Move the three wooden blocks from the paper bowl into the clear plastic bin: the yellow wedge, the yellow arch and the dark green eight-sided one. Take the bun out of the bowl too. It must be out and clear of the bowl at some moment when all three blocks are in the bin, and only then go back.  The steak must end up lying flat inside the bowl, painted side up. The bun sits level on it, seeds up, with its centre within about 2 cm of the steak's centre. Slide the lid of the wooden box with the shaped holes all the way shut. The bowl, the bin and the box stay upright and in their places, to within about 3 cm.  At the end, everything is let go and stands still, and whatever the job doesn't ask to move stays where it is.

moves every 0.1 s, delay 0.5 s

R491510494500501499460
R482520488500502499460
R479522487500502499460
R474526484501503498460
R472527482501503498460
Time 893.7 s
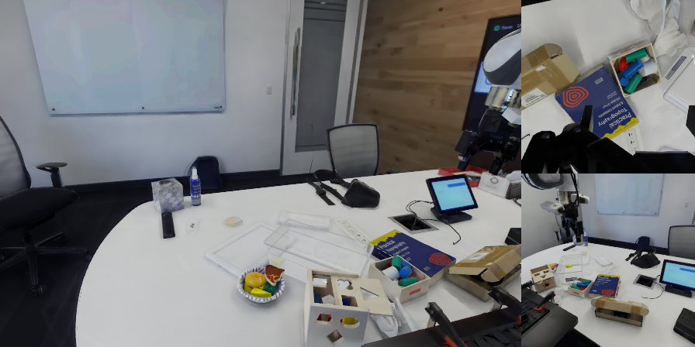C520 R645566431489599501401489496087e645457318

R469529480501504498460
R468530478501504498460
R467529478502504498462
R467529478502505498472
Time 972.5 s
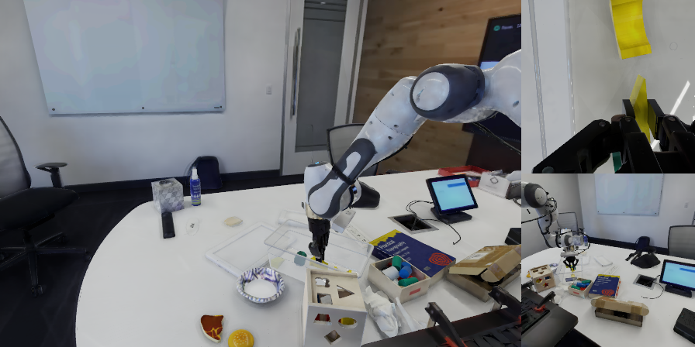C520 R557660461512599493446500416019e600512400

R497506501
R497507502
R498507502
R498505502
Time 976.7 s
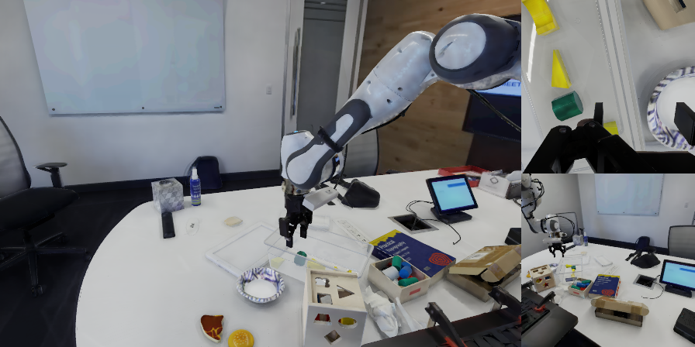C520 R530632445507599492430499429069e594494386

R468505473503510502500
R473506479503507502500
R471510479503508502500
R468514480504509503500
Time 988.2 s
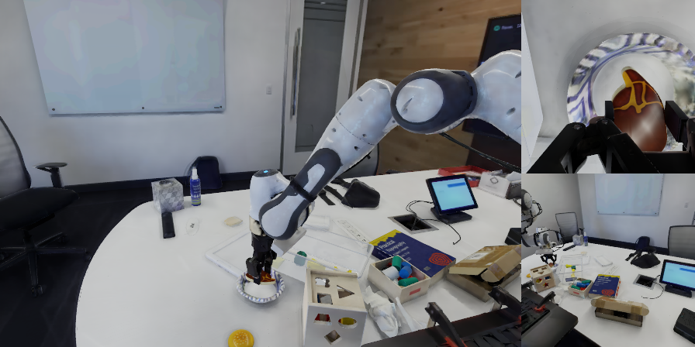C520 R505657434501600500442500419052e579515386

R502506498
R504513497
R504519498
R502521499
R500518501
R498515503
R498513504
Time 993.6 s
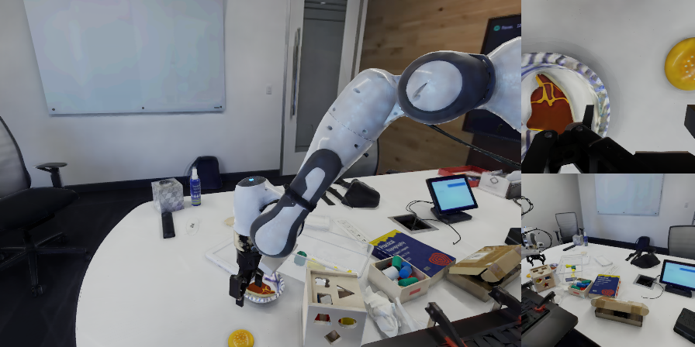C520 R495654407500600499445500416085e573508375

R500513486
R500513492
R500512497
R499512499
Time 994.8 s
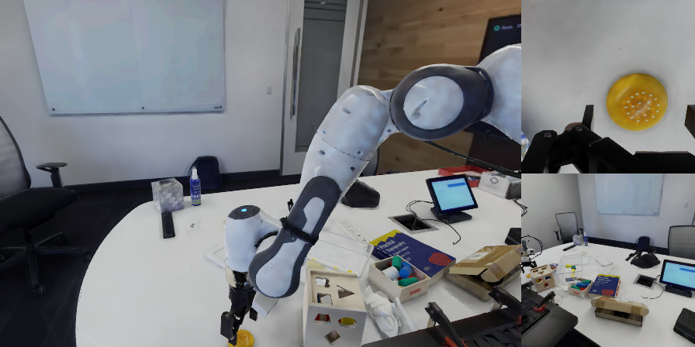C520 R493664390501600498445499416085e567513368

R498502500
R497504500
R497506500
R498505501
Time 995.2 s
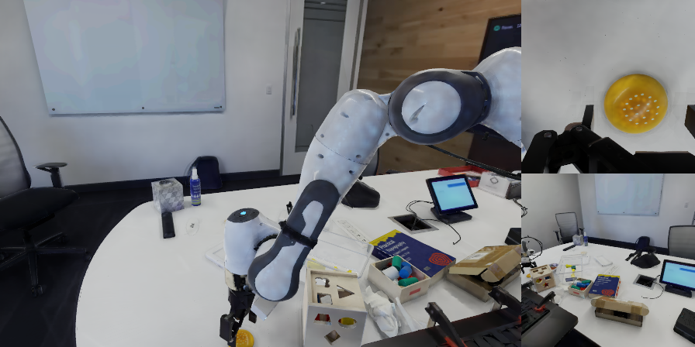C520 R493666390501600499445499416085e567514368

R499504501
R499502502
hold
hold
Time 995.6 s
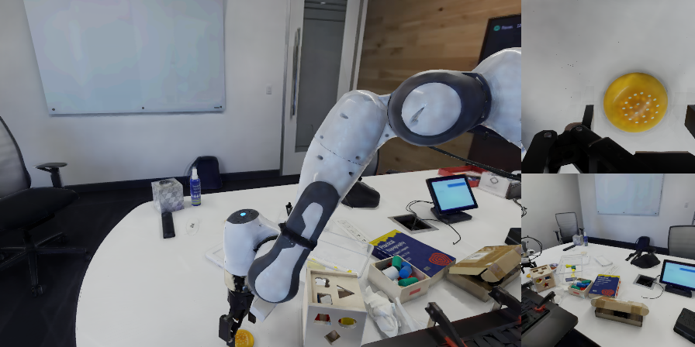C520 R492666390500600500444500417085e566515368

hold
hold
hold
R501504500
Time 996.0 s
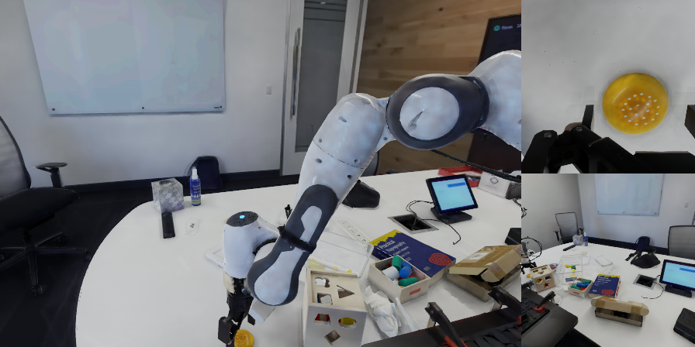C520 R492667390500600500444500417085e566516367

R501507500
R501509500
R500510500
R499510501
R499510501
R499507501
R499504501
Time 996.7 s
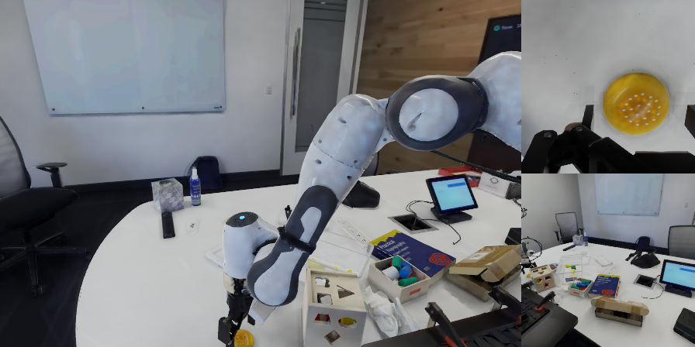C520 R492668390500600500444500417085e566517368

R498502500
R498500500
hold
hold
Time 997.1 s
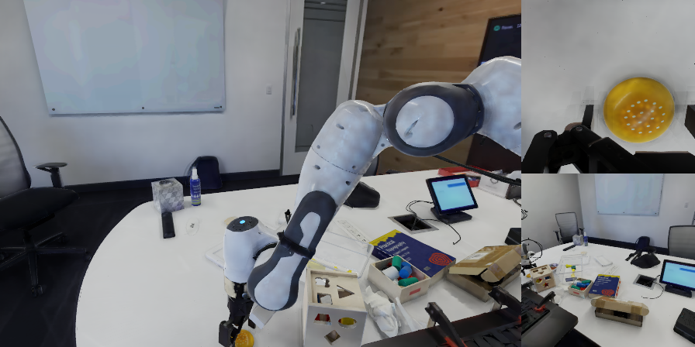C520 R492671390500600500443500418085e565519368

hold
hold
R501500501500499500460
R501500501500499500460
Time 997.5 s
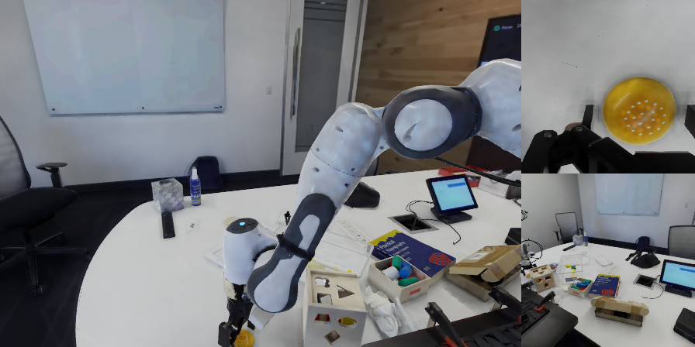C520 R492672390500600500444500417085e565520368

R501500500500499500460
R501500500500500500460
R501500500500500500460
R501500500500500500460
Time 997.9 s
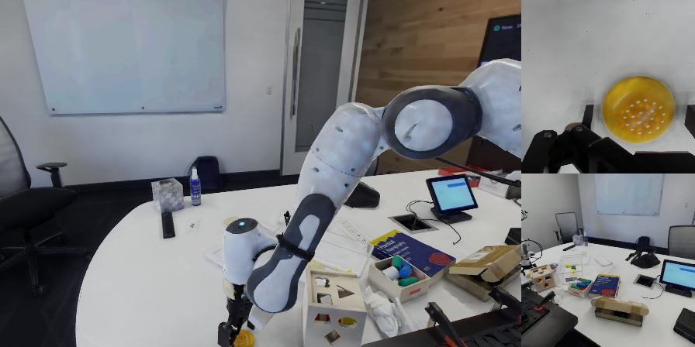C520 R492672390500600500444500417082e565520368

R501500500500500500460
hold
hold
hold
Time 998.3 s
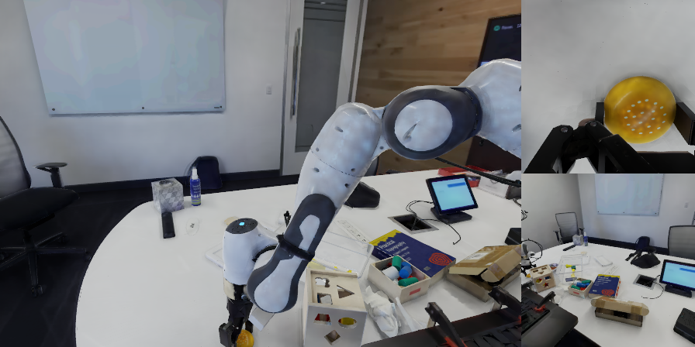C520 R492672390500600500444500417067e565520368

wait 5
R505490498
R508479497
R511463508500505500490
R513447520500510499490
R514445532499514499490
R517450538498517499490
R520459537497519498490
R520470536497520497490
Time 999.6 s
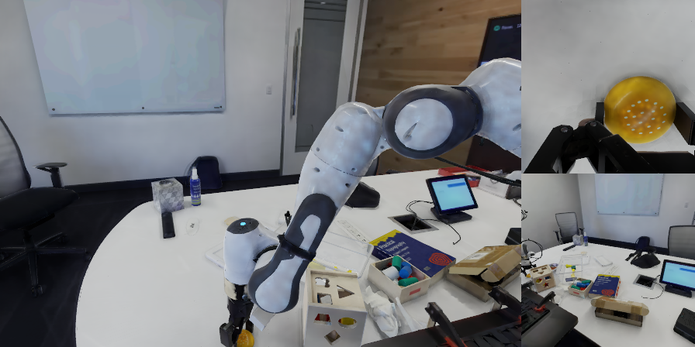C520 R492670390500600500444500417067e566517368

R519477535497521497490
R515481531496519497490
R514486532496520497490
R513490535496521498490
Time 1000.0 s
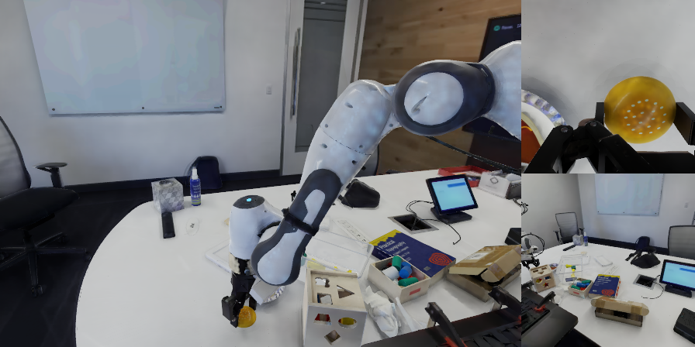C520 R494658403497600503432500426067e570510371

R511492533496519498490
R510501533496519498490
R509510532496519499490
R507516531496518499490
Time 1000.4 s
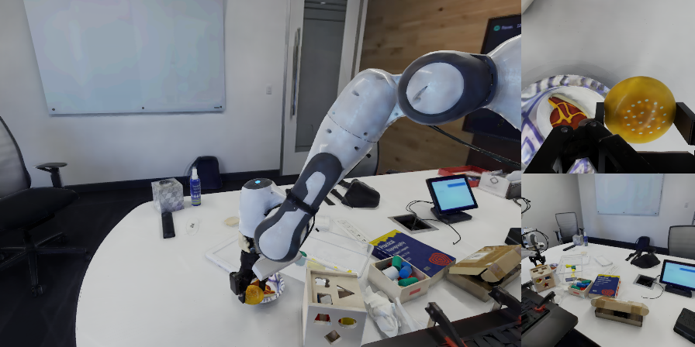C520 R499654416498600503420500441067e573507374

R503515520496513499490
R499519512496510499490
R496519506496507499490
R495519503496506499490
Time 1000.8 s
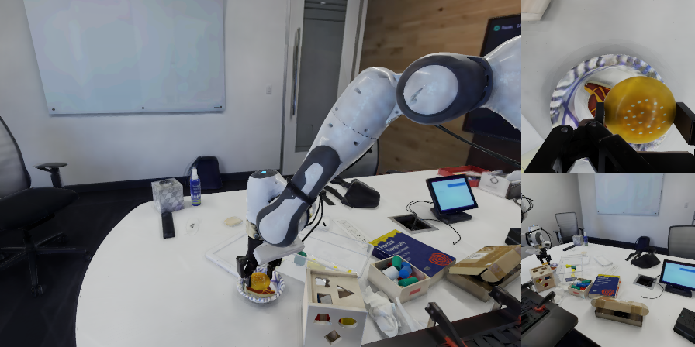C520 R504653428499600503410501457067e575509377

R495516502496505499490
R495514501496504499490
R495512499496503499490
R494510498496502500490
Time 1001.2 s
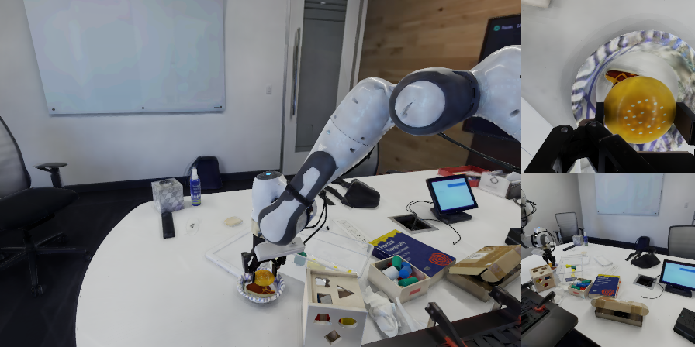C520 R507659435499600503406501466067e575514380

R495510498496502500490
R495507497496502500490
R495504498496502500490
R494501498497502500490
